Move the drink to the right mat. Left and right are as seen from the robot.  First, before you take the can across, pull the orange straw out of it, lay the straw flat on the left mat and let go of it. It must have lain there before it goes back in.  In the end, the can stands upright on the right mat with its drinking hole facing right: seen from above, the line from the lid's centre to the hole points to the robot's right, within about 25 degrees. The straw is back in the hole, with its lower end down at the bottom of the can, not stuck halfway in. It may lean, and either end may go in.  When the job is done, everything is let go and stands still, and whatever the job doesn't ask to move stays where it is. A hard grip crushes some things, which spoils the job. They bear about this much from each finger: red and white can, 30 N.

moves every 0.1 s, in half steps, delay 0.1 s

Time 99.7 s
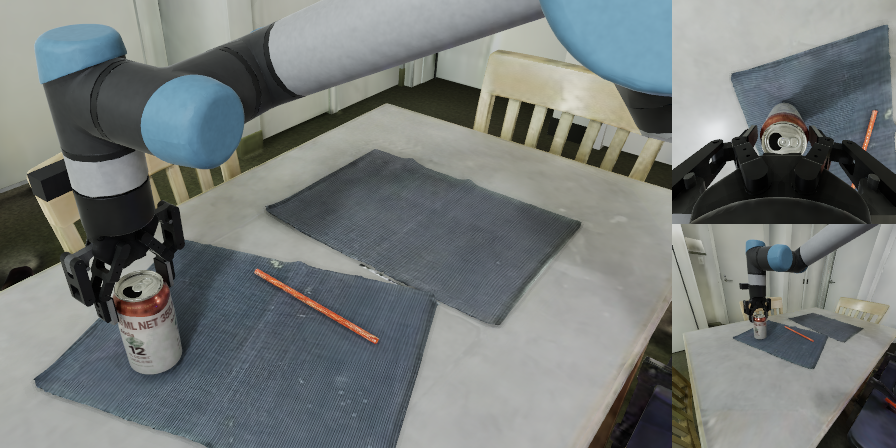C533 R448612380500600500558500581067

R504506499
R504500499
R504492499
R504484499
R502476498
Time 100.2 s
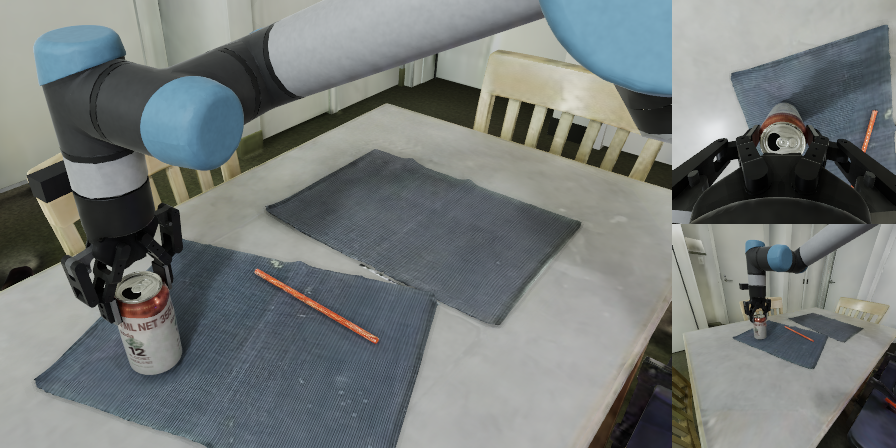C533 R448612380500600500558500582063

R502476498
R500470500
R498466500
R498470502
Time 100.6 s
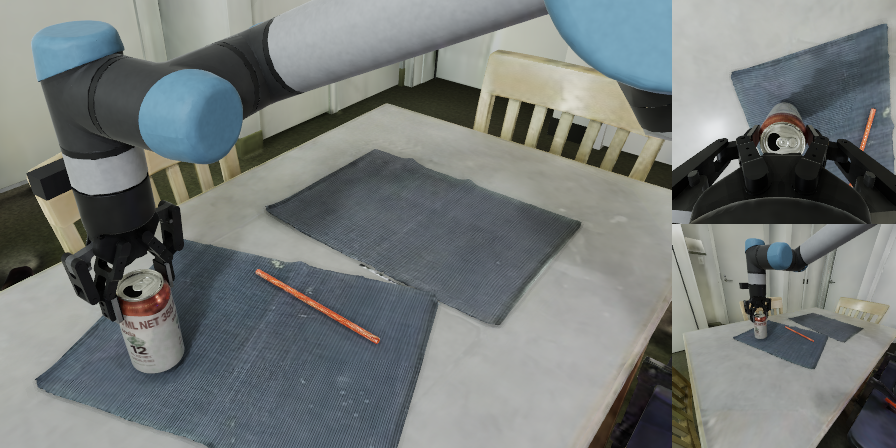C533 R449611380501600500558499582063

R498474502
R498480502
R496482501
R496486501
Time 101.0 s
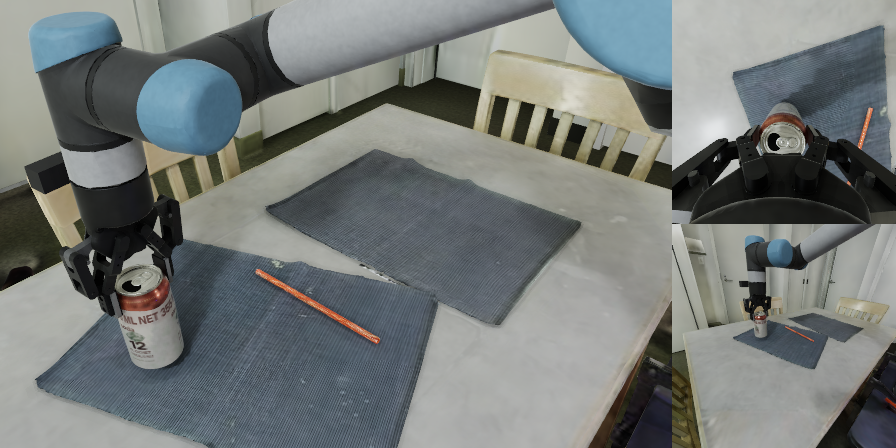C533 R449609380501600500558499582063

R498490502
R498494500
hold
hold
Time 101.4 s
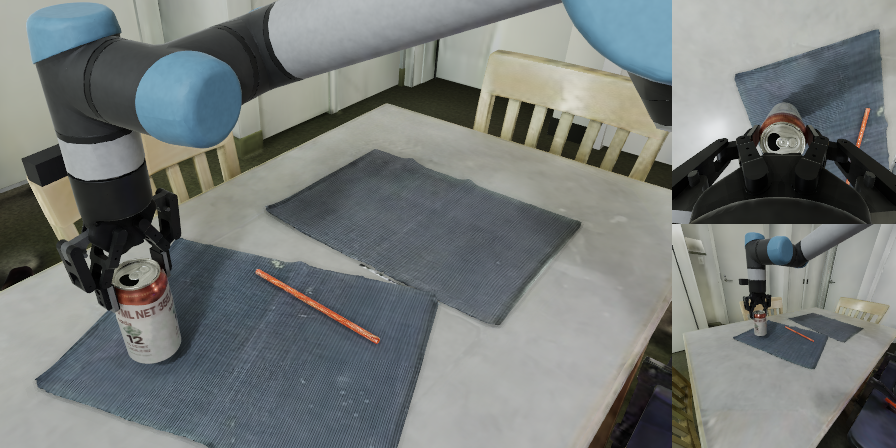C533 R448607380500600500558500581063

hold
R500504500
R500504500
R500504500
R500504500
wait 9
R502500502
R503500507500506500500
R506500513500512500500
R511500522500520500500
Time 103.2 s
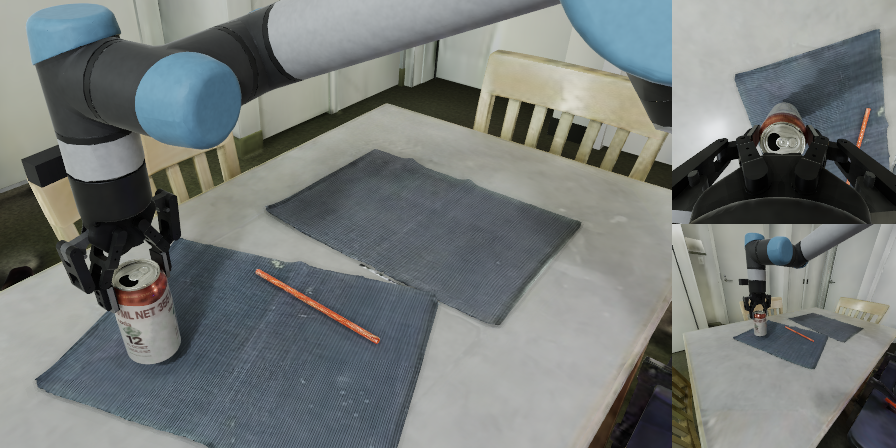C533 R448607380500600500558500581063

R515500531500530500500
R522500540500538500500
R526500549500548500500
R531500558500556500500
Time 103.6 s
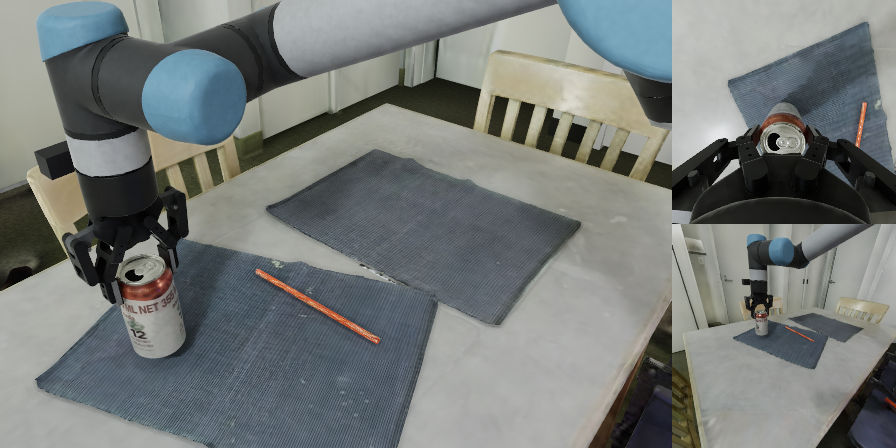C533 R449608383500600500567500574063

R536498565500564502500
R541496574500572502500
R546496578500580502500
R549496583500586500500
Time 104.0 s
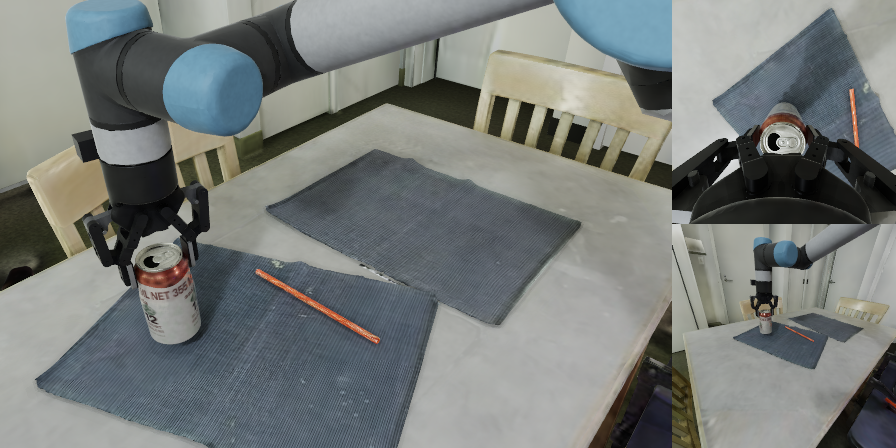C533 R453608391500600500583500555063

R554496588500592500500
R558496593500596500500
R563494596500600500500
R567494598500604500500
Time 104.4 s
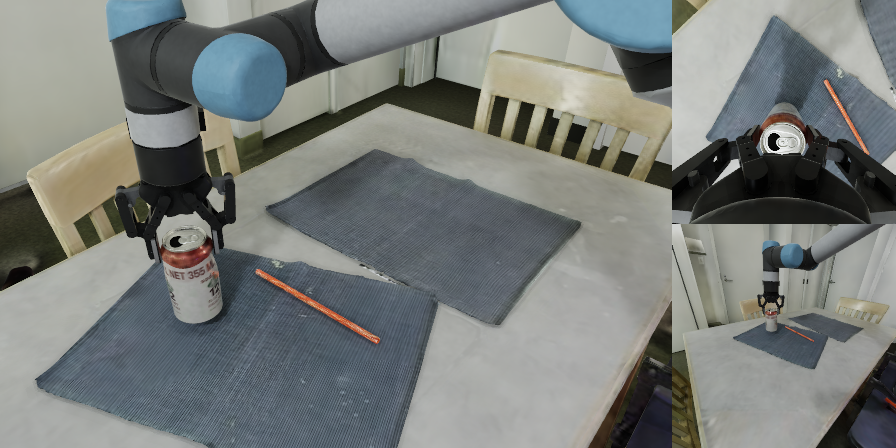C533 R458608400500600500597500526063

R573494599500608500500
R575494599500610500500
R579496600500612500500
R581496600500614500500
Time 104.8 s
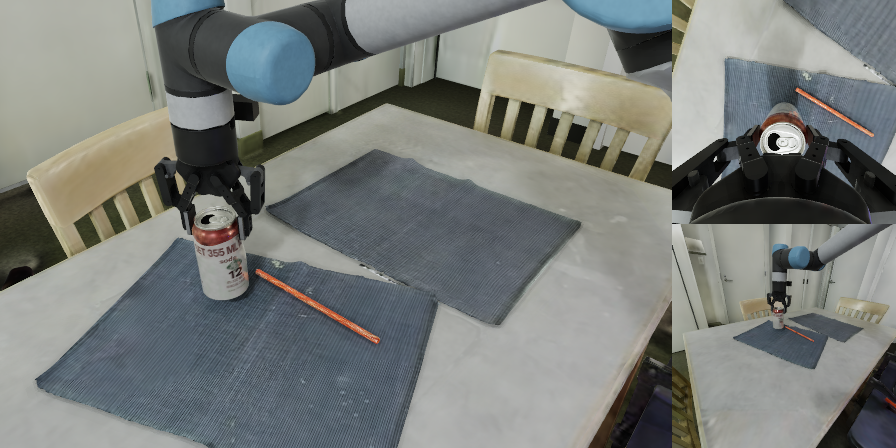C533 R467608413500600499597499477063

R585496599502616500500
R587496597502616500500
R590496594502616500500
R590496592500616500500
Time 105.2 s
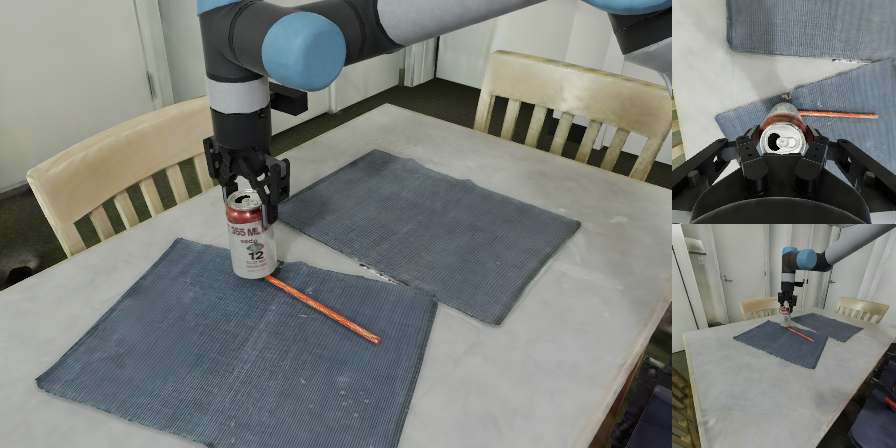C533 R477609425500600499576499435063

R591496588500614500500
R591494586500612500500
R590494582500610500500
R589494577500606500500
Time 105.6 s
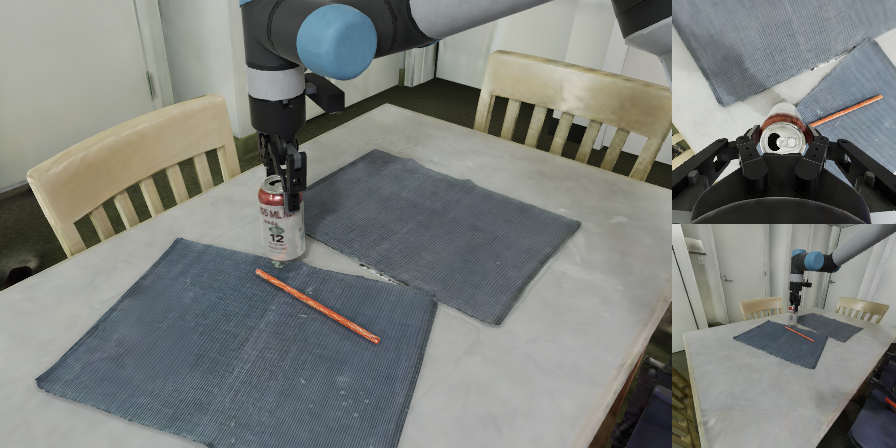C533 R487609435500600499538499407063

R587496573500602500500
R586496569500598500500
R583496564500594500500
R579496560500588500500
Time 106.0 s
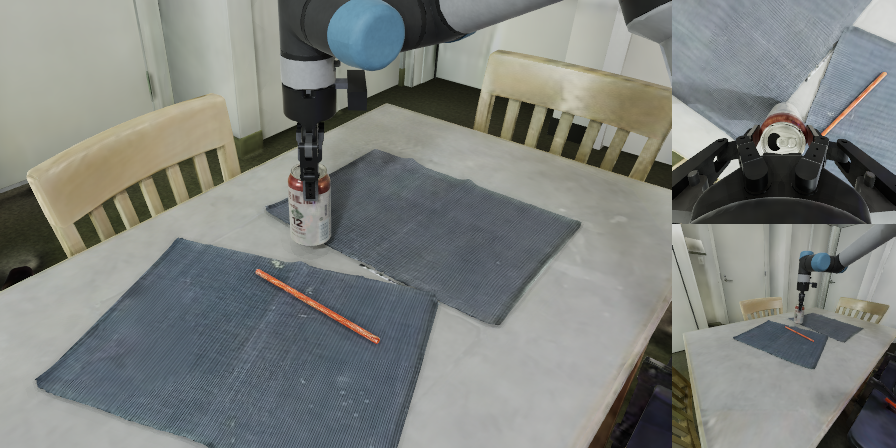C533 R497609444500600499495499400063

R574496553502584500500
R569494548502576500500
R564494543502570500500
R559494538500562500500
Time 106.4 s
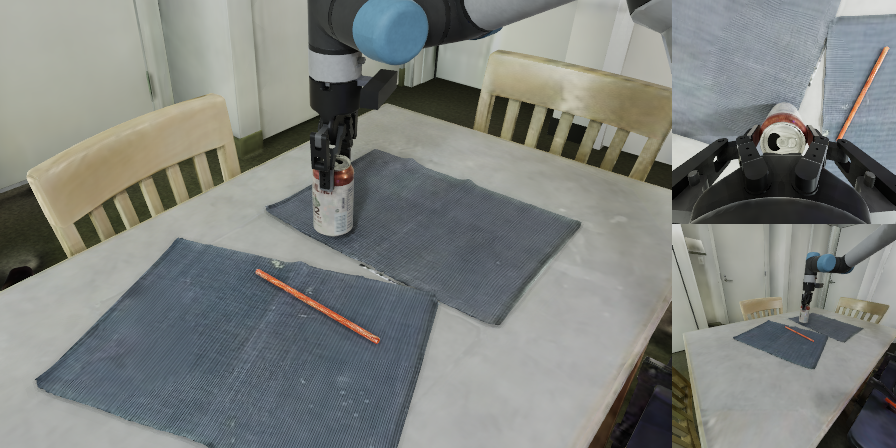C533 R506609451500600499461499408063

R551494533500554500500
R544496526500544500500
R535496520500536500500
R526496512500526500500
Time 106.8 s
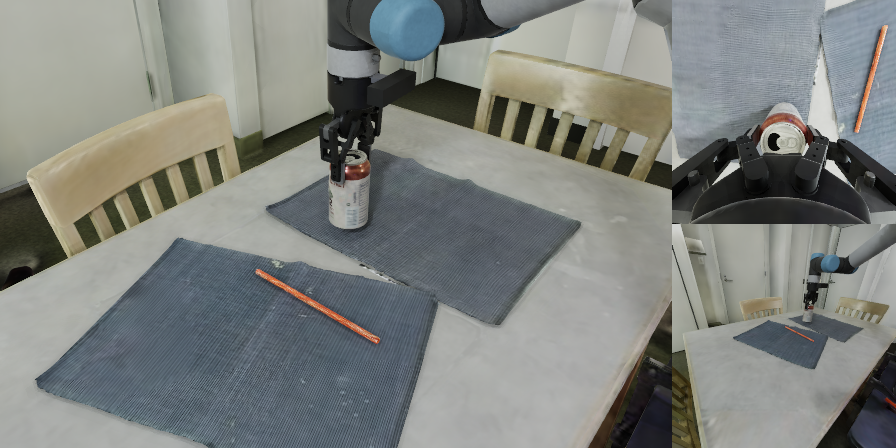C533 R512609455500600499441499419063

R519494509500516500500
R512494504500510500500
R508494503
R506494501
